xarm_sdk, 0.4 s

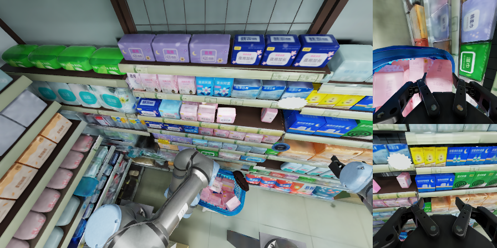R 382 -520 147, 90 -8 -42, -9 -100 0, 87. L 362 53 -485, 63 -7 -78, 77 -9 63, 67. Camera 73 -4 764, 52 19 -83, 20 -98 -10
right.set_servo_cartesian([381.5, -519.7, 147.2, 179.7, -65.0, -4.9])
right.set_gripper_position(846)
left.set_servo_cartesian([362.2, 53.3, -485.4, 140.9, -0.5, 83.4])
left.set_gripper_position(654)

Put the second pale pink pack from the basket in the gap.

right.set_servo_cartesian([381.5, -519.5, 147.1, 179.7, -65.0, -4.9])
right.set_gripper_position(847)
left.set_servo_cartesian([363.9, 52.0, -456.7, 140.7, 0.0, 83.4])
left.set_gripper_position(259)
